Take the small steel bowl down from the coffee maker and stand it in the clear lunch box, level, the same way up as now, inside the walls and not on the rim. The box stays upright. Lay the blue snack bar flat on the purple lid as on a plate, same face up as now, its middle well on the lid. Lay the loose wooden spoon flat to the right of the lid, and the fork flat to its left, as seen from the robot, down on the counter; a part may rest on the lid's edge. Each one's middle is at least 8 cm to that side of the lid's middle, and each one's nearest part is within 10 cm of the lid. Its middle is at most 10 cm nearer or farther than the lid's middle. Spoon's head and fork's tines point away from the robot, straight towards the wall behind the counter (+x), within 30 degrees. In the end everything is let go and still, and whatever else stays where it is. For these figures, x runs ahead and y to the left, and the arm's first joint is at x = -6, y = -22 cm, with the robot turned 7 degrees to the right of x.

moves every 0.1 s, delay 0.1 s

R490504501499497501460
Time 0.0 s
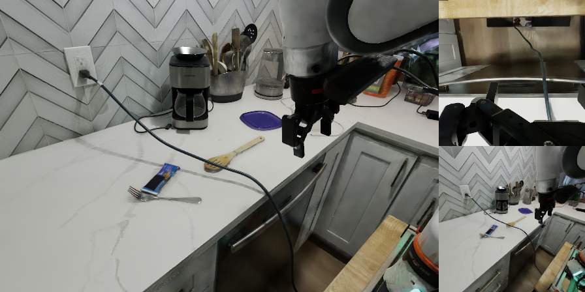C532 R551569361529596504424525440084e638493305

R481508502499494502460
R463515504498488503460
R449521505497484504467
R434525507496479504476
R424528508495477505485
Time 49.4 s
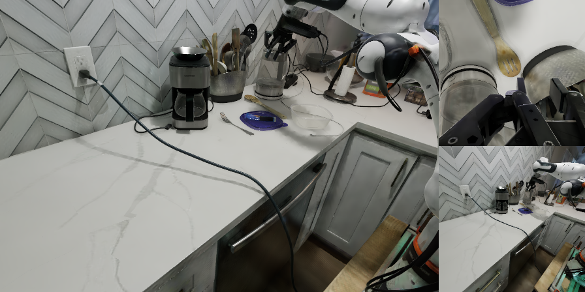C532 R553554524472593522404474487029e606526398

R441463449495517515500
R438473442494517514500
R439485437494517514500
R440492434494518514500
R442496434494518514500
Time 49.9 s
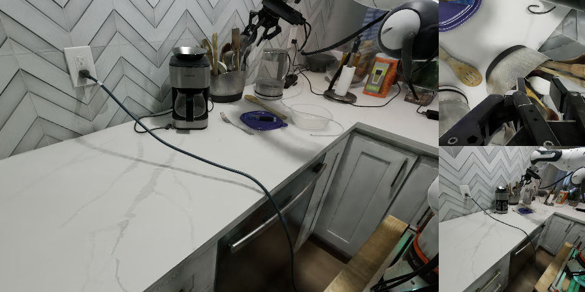C532 R530540508460588526410457508029e604510384

R443497434495518514500
R444497435495518514500
R444496437495518514500
R446497442495518513500
R447498448496517512500
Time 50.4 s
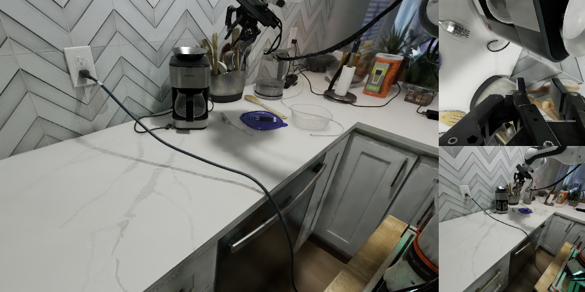C532 R506537485452582531423444530029e603499366

R453503462497515510500
R457508473498513509500
R468512488499510507500
R476514499499508506500
R486509505499505504500
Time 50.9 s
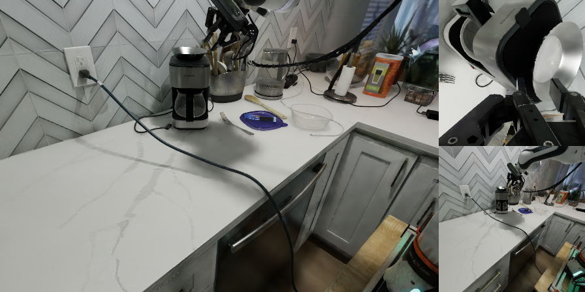C532 R489539471449578537436437543029e602496359

R491504507500503502500
R492501508
R492499507
R492499507
R492499506
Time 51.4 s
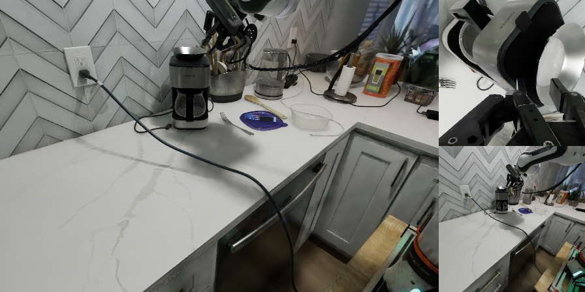C532 R488541471449577538438436546029e601496359

R492499506
R492499505
R493498504
R495498503
R498498502
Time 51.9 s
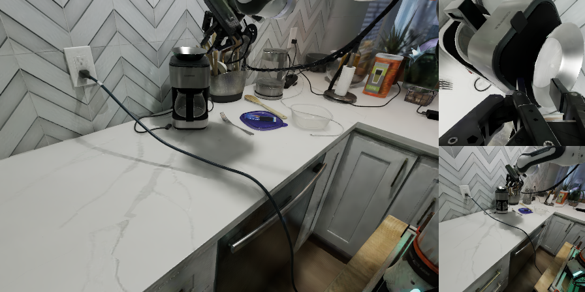C532 R487541473449577539439436546029e600497360

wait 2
R502500499
R502501498
R502501498
R499508500
R497514501
R494518503
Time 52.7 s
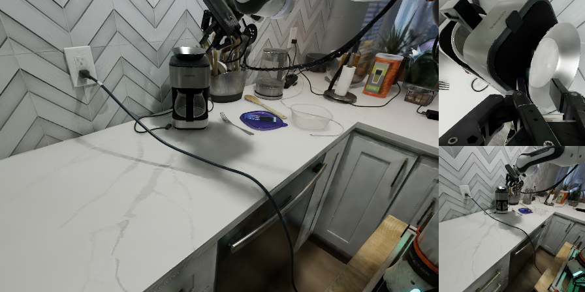C532 R486541473448576539439435546029e599497361

R491519505
R490516506
R490512506
R492506505
R495501504
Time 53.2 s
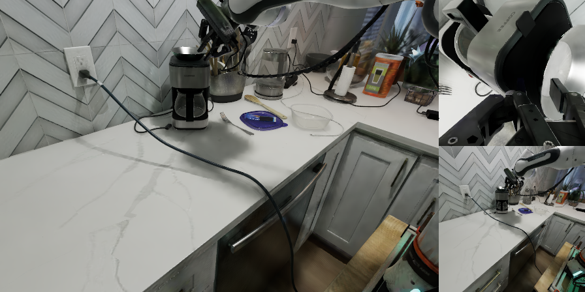C532 R484547474449577538438437546029e598499363

R496498503
R497497502
R497498502501500502471
R498499502501500501471
R498500501500500501474
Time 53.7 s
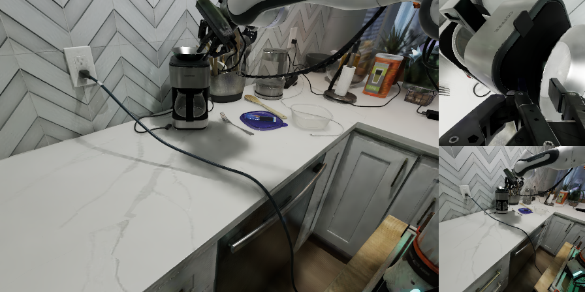C532 R483547475449577538438436546022e597499364

R498500501500500501483
R499500500500500501493
hold
hold
hold
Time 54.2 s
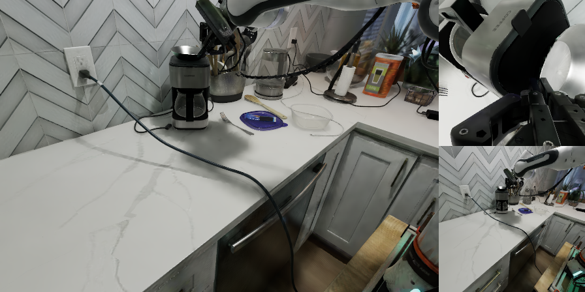C532 R483547475448576539439436546003e597499364

hold
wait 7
R501494500
R501487500
R505480497
R509474494499500499498
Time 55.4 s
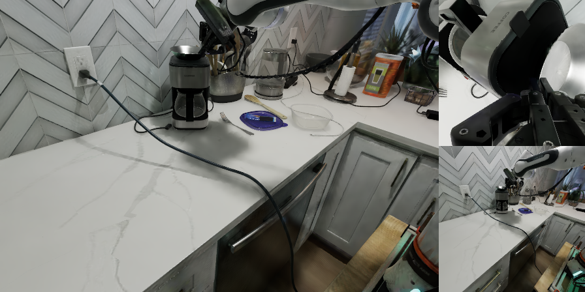C532 R482546476448576539439435546003e597499364

R518475486498501498498
R527477480498501497498
R541486474497502496498
R554495468496502496498
R572507468496502495498
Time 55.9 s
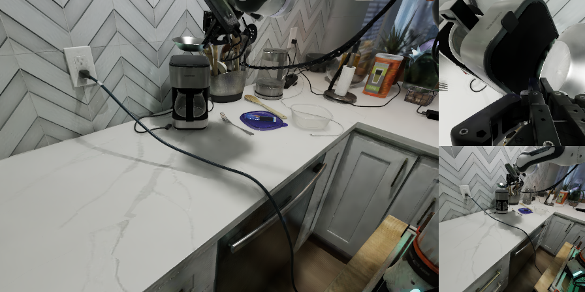C532 R487539473448576539440435547003e601496360

R585514469496502494498
R595521476497502493498
R598525481497502493498
R597529488497502494498
R594530494497502495498
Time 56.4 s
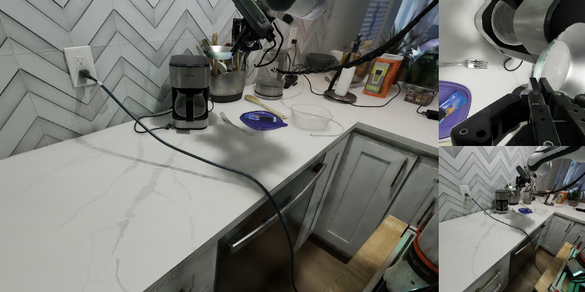C532 R513544468453580538439440552003e612490347

R591531498497501495498
R588530501497501495498
R585530503497501496498
R583529503497501496498
R582528503497500496498
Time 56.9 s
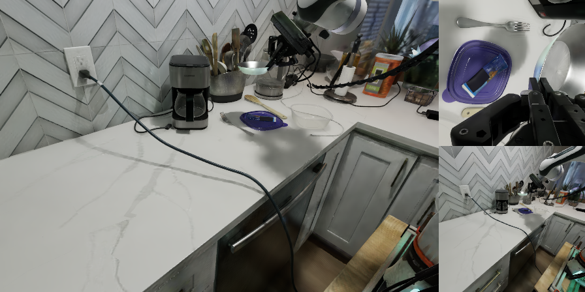C532 R546556472459584537439445557003e619488340

R581527503497500496498
R580527503496500496498
R579527503496500496498
R578528503496500497498
R577529504496500497498
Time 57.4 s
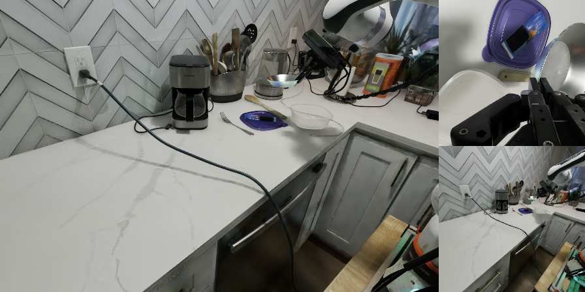C532 R577567477465587536439450562003e623488340

R571531505496499497498
R565533506496499497498
R552533506496499497498
R542533505496499498498
R527529503497498498498
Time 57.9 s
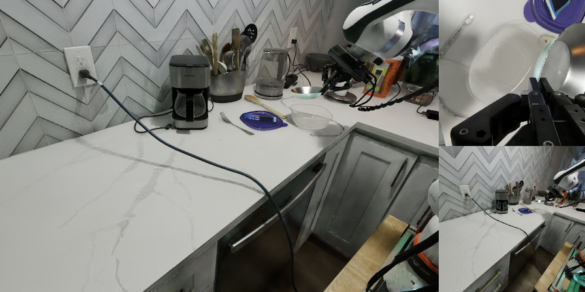C532 R603579480469589534439454565003e624488344

R517525502498498499498
R508515501
R504507501
R503502500
R503499500
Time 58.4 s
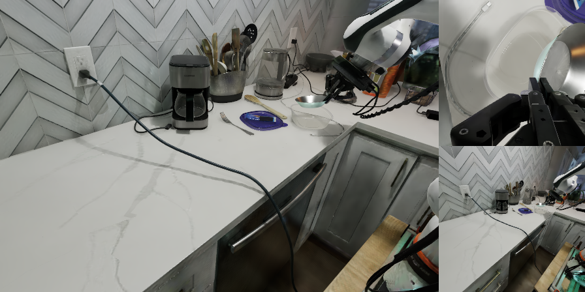C532 R608587481470590531439457566003e624489348

R503499500
R503499500
R502499500
hold
hold
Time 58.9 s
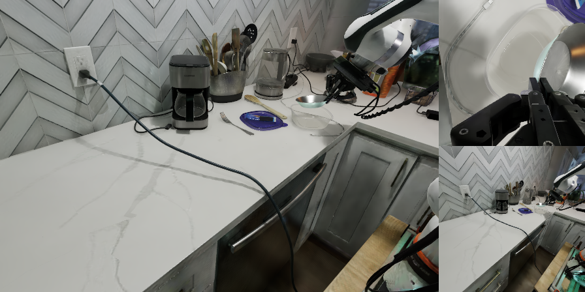C532 R608587481470590531438457565003e624489348

hold
hold
R502507499500499500499
R504514500500498500498
R505525499
R505533500
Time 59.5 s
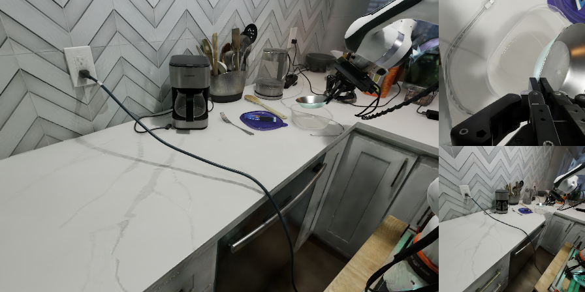C532 R609588481469590531437456564003e624489349

R503536501
R502535501
R501530502
R499525501
R498519501
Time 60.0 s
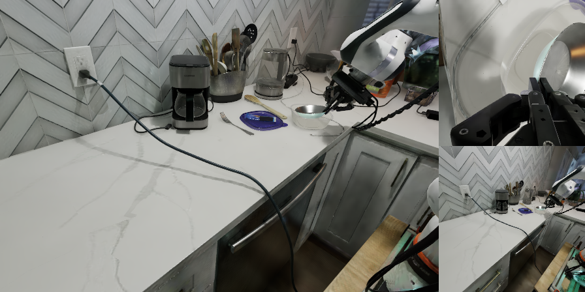C532 R610599480469590531437456564003e623490354

R497515501
R497513501
R497512501
R497510500
R498507500
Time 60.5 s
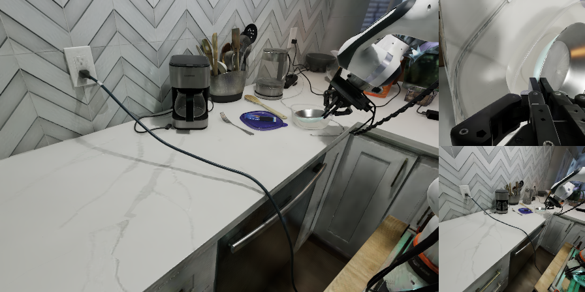C532 R610603481469590531437456564002e622491356

R498505500
R498504500
R498504500
R498504500
R498504500
R498504500
R499504499
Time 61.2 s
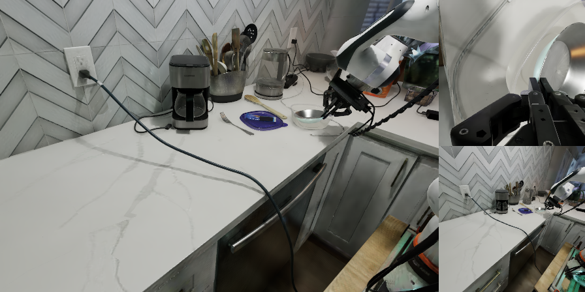C532 R610604481469590531437456564002e621491357

R499504499
R500503499
R500503499
R500503499499500500516
R500503499499500500516
R500502499499500500513
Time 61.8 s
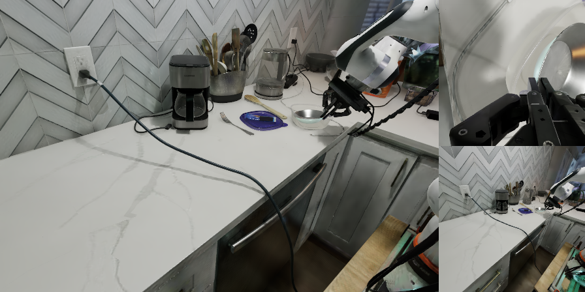C532 R610605481469590531437457564009e621492357

R500497501
R501494502
R501493502
R501493502
R501493502
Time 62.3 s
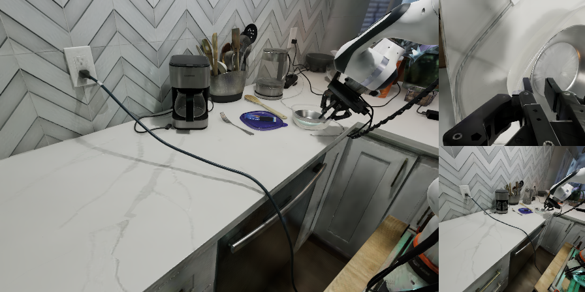C532 R610607480469590530436457564018e621492358

R501494501
R501496500
R501498499
R502494497
R503490495
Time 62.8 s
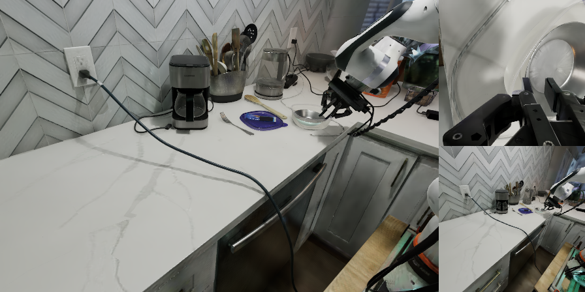C532 R610605481469590531437456564018e621492357

R504484493
R505481491
R504476490
R504474491
R502473492498499499540
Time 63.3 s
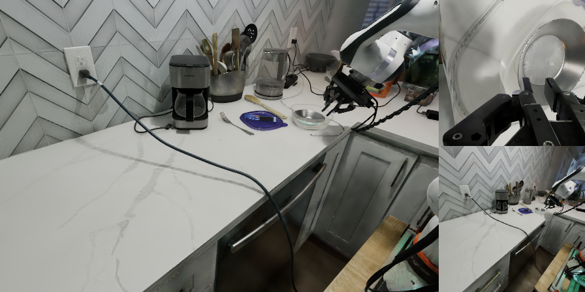C532 R611598481469589532437455564018e623490353

R502473493498499499540
R502470493498500499540
R503468493498500500540
R505459492497500500540
R506452491497500499538
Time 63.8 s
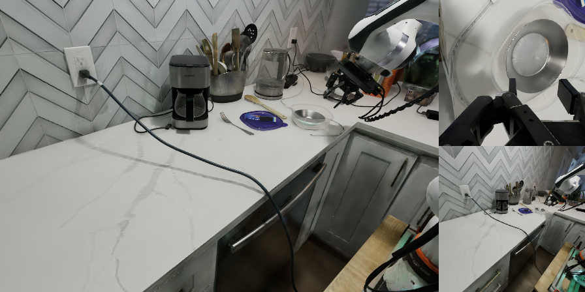C532 R611586480469589533437455563051e625489346

R507452491497500499529
R506455491498500499520
R505467492498500499511
R504477494
R503490496497500499500
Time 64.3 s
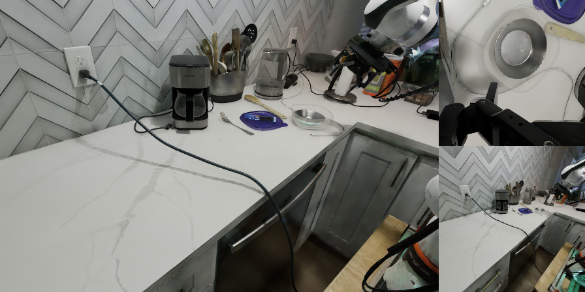C532 R613568478468589533437454563084e627488339

R502498497497500498500
R502503498497500498500
R502505498497500498500
R501504498497500499500
R501504498497501499500
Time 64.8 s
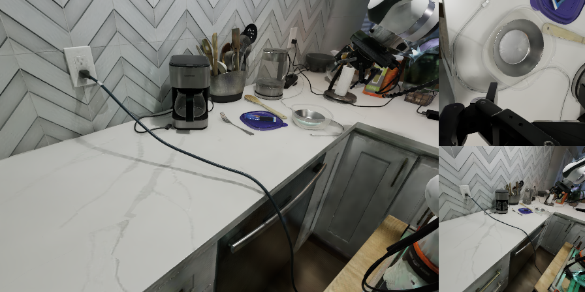C532 R613566477468589533437454563084e627488338

R501503500
R501502501
R501502502
R500502503
R500502503
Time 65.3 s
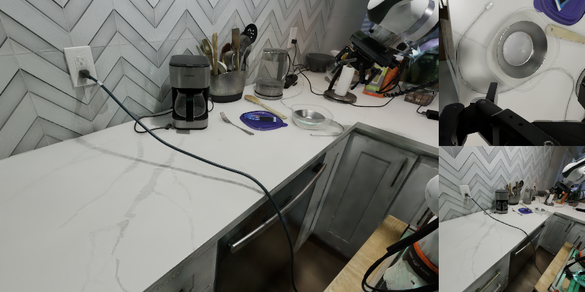C532 R614566476469590531437456564084e627488338

R500501502
hold
hold
hold
hold
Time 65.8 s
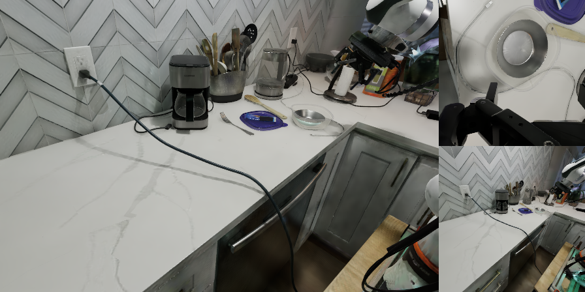C532 R614567477469590531437457564084e627488339

hold
hold
hold
hold
hold
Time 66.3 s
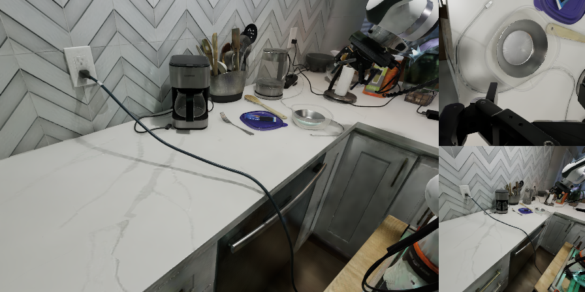C532 R614567477469590531437457564084e627488339

hold
hold
hold
hold
hold
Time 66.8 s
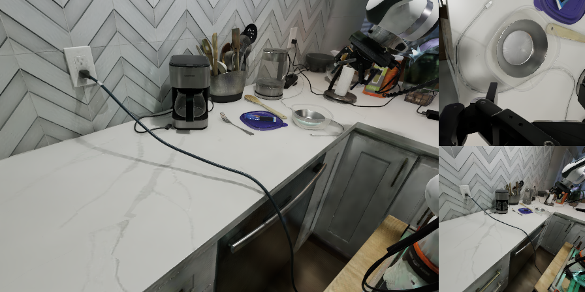C532 R614567477469590531437457564084e627488339

done
